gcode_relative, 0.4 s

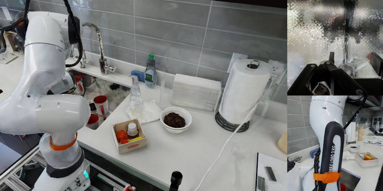R 341 436 -121, 1 0 -100, -13 99 0, 64. Camera -196 -444 733, 67 39 -63, 50 -86 0

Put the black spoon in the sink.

G91 G1 X0.3 Y0.2 Z98.9 A0.2 B0.2 C-0.1 S87.5
